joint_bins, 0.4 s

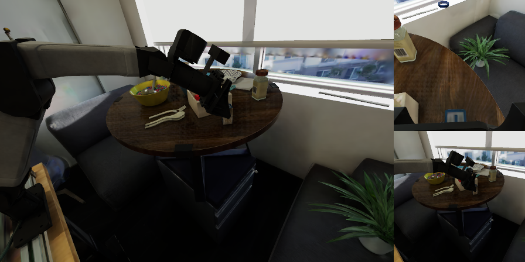R joints -24 131 120 -24 12 7, 550 -281 46, 64 -51 -57, -62 -79 1, 47. Camera 206 -526 299, 53 60 -60, 68 -72 -11

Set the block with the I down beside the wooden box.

128 127 125 130 127 128 163
